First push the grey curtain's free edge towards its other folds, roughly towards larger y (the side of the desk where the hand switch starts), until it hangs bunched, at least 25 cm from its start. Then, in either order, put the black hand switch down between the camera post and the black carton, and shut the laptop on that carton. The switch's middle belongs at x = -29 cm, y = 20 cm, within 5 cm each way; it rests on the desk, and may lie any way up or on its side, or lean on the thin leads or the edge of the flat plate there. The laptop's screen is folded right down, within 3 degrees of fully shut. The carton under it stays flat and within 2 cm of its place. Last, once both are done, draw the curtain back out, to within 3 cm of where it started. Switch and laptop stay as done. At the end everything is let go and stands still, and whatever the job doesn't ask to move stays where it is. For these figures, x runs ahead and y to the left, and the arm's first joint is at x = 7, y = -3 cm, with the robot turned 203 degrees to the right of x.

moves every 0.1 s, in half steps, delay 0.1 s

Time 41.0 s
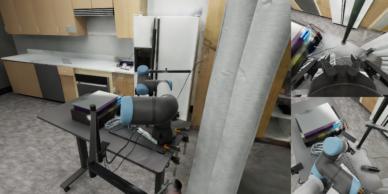C524 R496637552502588547600500496074

R607560566483562507500
R651584577477584513500
R690608575471602515500
R716624559469614519500
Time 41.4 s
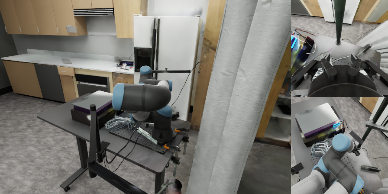C524 R509645560511592539595502469074

R675602537476590516500
R679606515476592516500
R675608495479592516500
R671610479479592516500
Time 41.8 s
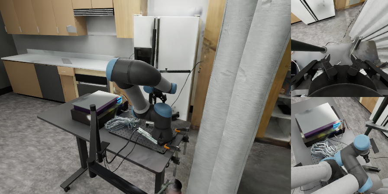C524 R532658564517596523575503434074

R653602468481586514500
R621582467485568513500
R581554474490546509500
R548532482494528505500
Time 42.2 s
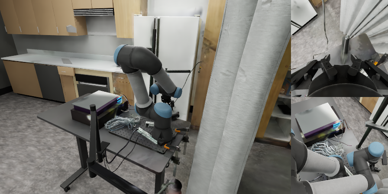C524 R548668562516598511552501414074

R526516490497514503500
R512508495499506501500
R506504498
R504502499
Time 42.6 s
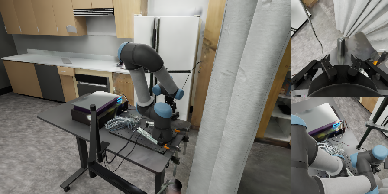C524 R552671560515599507544500410074

hold
hold
hold
hold
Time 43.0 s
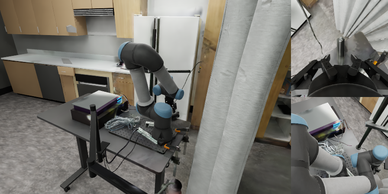C524 R552672560515599507544500410074

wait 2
R501508501
R505528503
R510556505
R512580505
R511596501
R507596496
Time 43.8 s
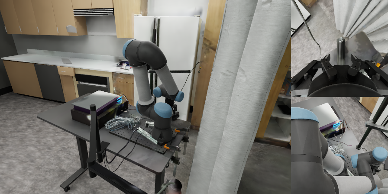C524 R553677560515599507544500410074

R505580493
R502554493
R500532494
R500518497
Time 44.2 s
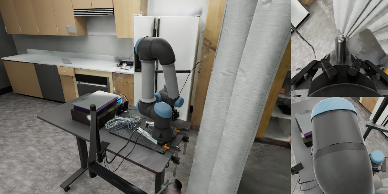C524 R554687560515599507544500410074

R499508499
R500504500
hold
hold
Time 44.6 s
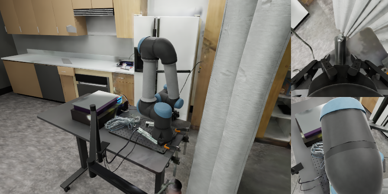C524 R554688560515599507544500410074

hold
hold
hold
R500498500500500500460
R500498500501498499460
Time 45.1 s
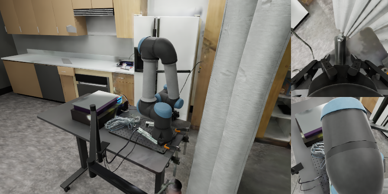C524 R554689559515599507544500410074

R501498501501498499460
hold
R500500500500500500460
R500500500500500500460
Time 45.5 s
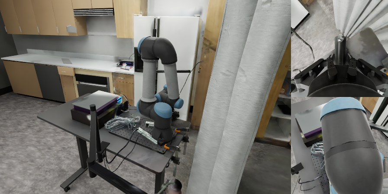C524 R554688560516598508545500410042

R500500500500500500463
R500500500500500500463
R500500500500500500463
hold
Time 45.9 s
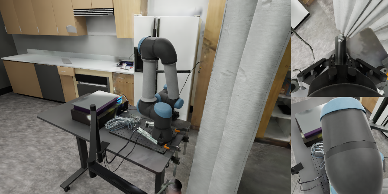C524 R554688560516598508545500410037

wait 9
R499488499
R499476499
R499466499
R500458497
R501452499
R501450499
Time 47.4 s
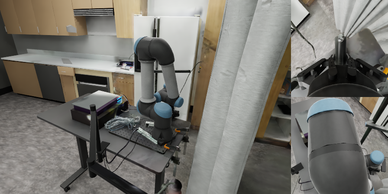C524 R554684559515599508545500410037

R500448500
R500458500
R500458500
R499458499
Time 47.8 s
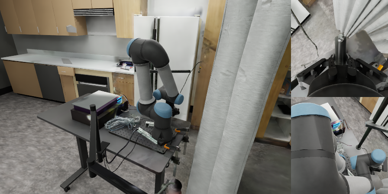C524 R554679559515599508544500410037

R499454496
R499452496
R499450496
R499450496
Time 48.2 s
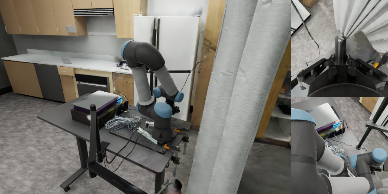C524 R553674558515599508544500410037

R498448494
R499458496
R500470497
R500480500
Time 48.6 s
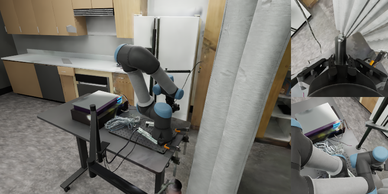C524 R553669557515599508544500410037

R501488501
R501492501
R503496503
R503496503
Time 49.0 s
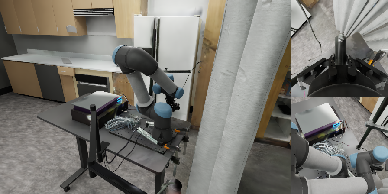C524 R553667557515599508544500410037

hold
hold
hold
hold
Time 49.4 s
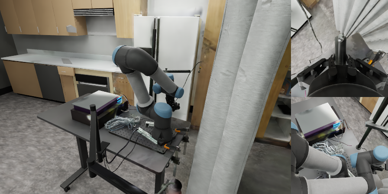C524 R553667558516598508545500410037

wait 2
R493502501
R475500508500492500490
R447498518500484500490
R412494527500474500490
R378490531500464500490
R345486531500454500490
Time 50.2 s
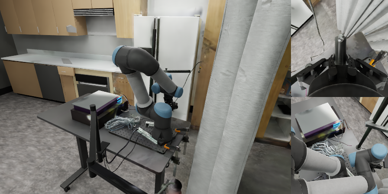C524 R546667560515598509551500414037

R319484525500446500490
R300482512500442500490
R288482496500438500490
R286482476500438500490
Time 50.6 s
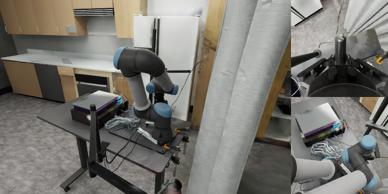C524 R524665563512599512569500427037

R293482460500440500490
R309484448500444500490
R332484441500450500490
R363486442500458500490
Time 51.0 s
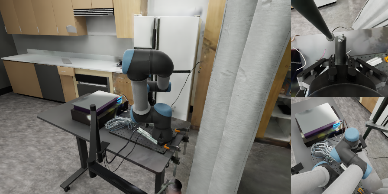C524 R500663559509599515584501446037

R401490452499468499490
R435494466499480499490
R463496479501488499490
R482498489501494499490
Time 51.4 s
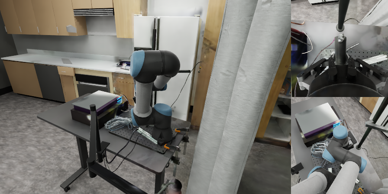C524 R489662554507599515590500457037

R492498494
R497498497
hold
hold
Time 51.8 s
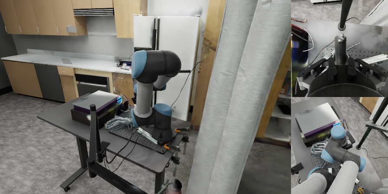C524 R488661553507598516591500458037

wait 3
R498500515
R493498555499506501490
R484502611499510501490
R478512667499516501490
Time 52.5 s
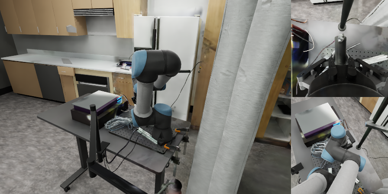C524 R487661556507598516590500457037

R472530707500520500490
R473546714500522500490
R480550682500518500490
R487542630500514500490
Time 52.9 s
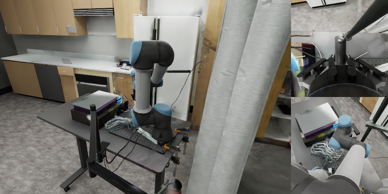C524 R484664579509599515587500451037

R494528580500508500490
R497516545
R500508524
R501504513
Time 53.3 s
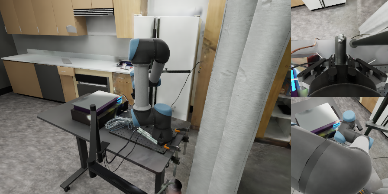C524 R483668588509599515585500448037

R502502509
R502500506
R501500504
hold
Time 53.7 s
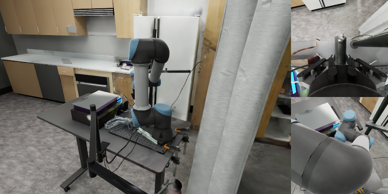C524 R483668589509599515585500448037

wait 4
R499512499
R497524500
R494534500
R493544501
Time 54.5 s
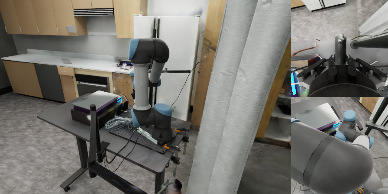C524 R483669590509598515585500447037

R492548500
R492548500
R492546500
R493536498
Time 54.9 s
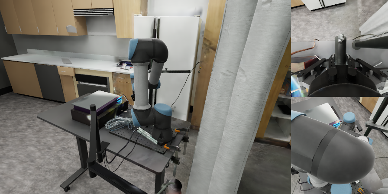C524 R482674590509598515585500447037

R495534497
R496532496
R496530496
R496530496
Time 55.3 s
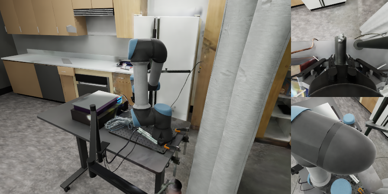C524 R482678591509598515585500447037

R498528494
R498526494
R498526494
R498524494
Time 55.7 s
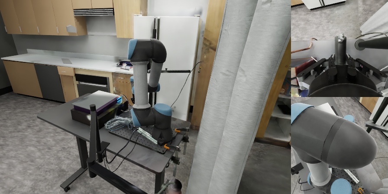C524 R482681591509598515585500447037

R498522494
R498520494
R498518494
R498516494
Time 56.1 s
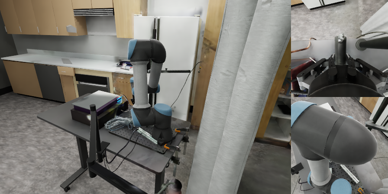C524 R482683591509598515585500447037

R498514494
R498514494
R498512494
R498512494
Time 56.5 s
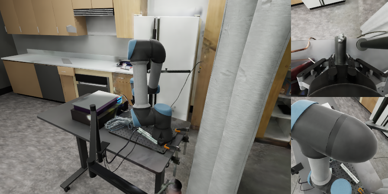C524 R481684591509598515585500447037

R498512494
R498512494
R498512494
R498512494
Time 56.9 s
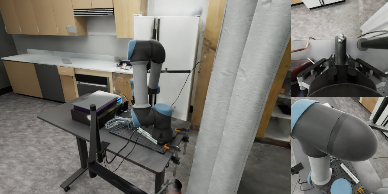C524 R481685591509598515585500447037

R498512494
R498512494
R498512494
R498510494
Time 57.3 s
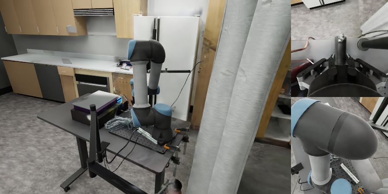C524 R481686591509598515585500447037

R498508494
R498506494
R498506494
R499504493
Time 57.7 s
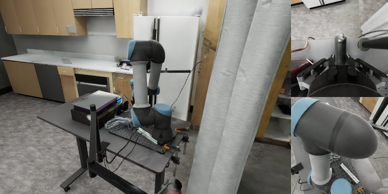C524 R481687591509598515585500447037

R499504493
R499504493
R499504493
R499504493
R498504494
R499504493
R499504493
R499504493
R499504493
R498504494497500500522
R498504494497500500522
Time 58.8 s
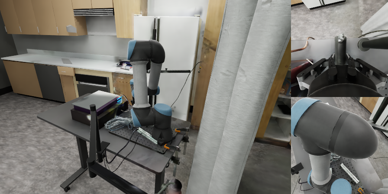C524 R481687591509598516585500447037

R499504493497500500522
R499504493497500500522
R498504494499500501518
R499502496
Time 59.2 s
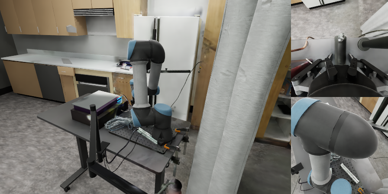C524 R481687590509598515585500447059

hold
hold
hold
hold
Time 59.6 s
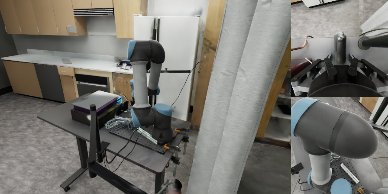C524 R481688590509599514585500447059

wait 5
R501488501
R501476501
R503464500
R503456500
R503452500
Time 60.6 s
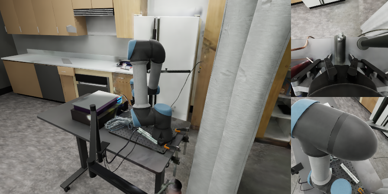C524 R481685590509599515585500447059

R501450501
R501454501
R503454500
R504452499
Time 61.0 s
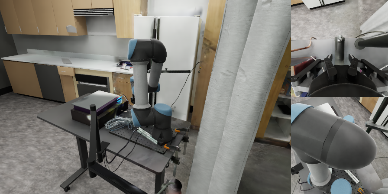C524 R481679590509599514585500447059

R504452499
R506450498
R506450498
R506448498
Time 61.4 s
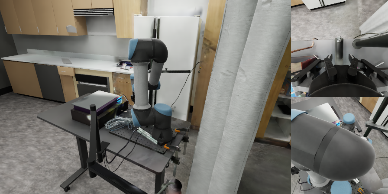C524 R482674589509599515585500447059

R506454498
R504464499
R503476500
R501486501
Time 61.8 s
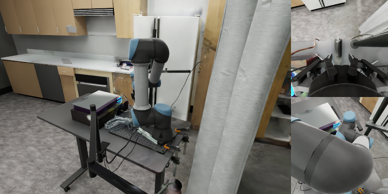C524 R483669589509599515585500447059

R500492503
R500496503
hold
hold
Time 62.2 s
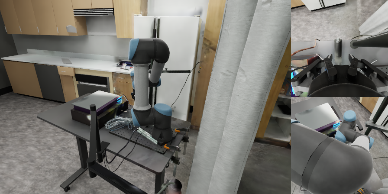C524 R483668589509599515585500447059

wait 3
R498496491499498499500
R495480470499492499500
R492458437496484498500
R490436396493474501500
R489420352490464501500
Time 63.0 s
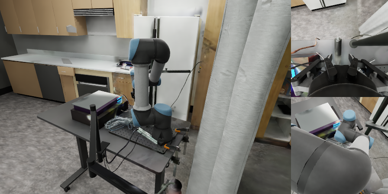C524 R483664585509599514587500450059

R490414314487456501500
R493418284486450502500
R498430266486448502500
R504448261486446502500
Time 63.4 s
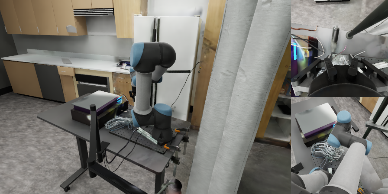C524 R481653563506599511594498467059

R511466268486448502500
R514484290486452502500
R513498322489460502500
R512506366490470501500
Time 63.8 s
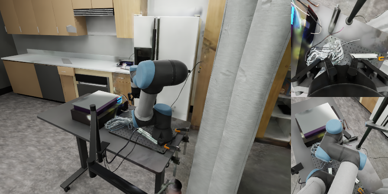C524 R482649540503600507599498485059

R508510413493480501500
R504510448496488501500
R503508470497494500500
R501506483
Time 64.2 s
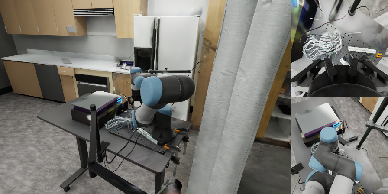C524 R483649527502600504600498495059

R501506489
R499506493
R500504494
R500504497
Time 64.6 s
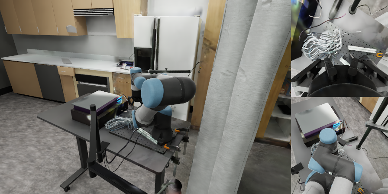C524 R483649526502600504600498496059

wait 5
R497496500500498500500
R490486498497492500500
R479470492493482498500
R464450484489468497500
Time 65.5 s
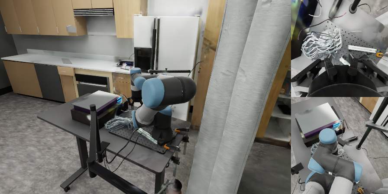C524 R483649526502600503600498497059

R449428476485454495500
R433410464479442492500
R418392453477428489500
R404378441472418487500
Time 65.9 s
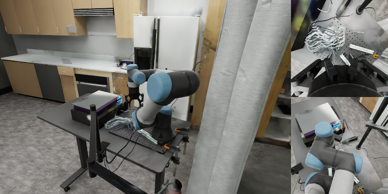C524 R478642523504600498599496514059

R392366424470408484500
R382358407467398481500
R373354388466392477500
R369352365465386472500
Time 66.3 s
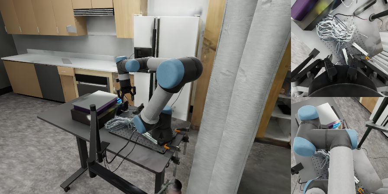C524 R466627515513598488587494549059

R369354344465380470500
R373358318464378465500
R405394354473406473500
R413400336476404470500
